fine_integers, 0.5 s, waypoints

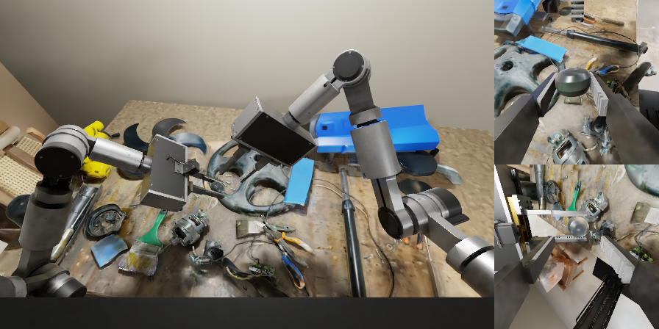R 485 33 314, -10 64 -76, 12 -75 -65, 51. L 483 75 259, 13 -76 -64, -99 -16 0, 34. Base. Camera 144 1 731, 66 1 -75, 0 -100 -1
48486,3330,31412,-24327,-1873,709,5130,48301,7515,25865,18589,-15789,8674,3406,0,0,0

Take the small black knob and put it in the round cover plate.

48480,3339,31437,-24325,-1882,697,5210,56842,21449,17417,23251,-8066,10529,0,1,0,-14
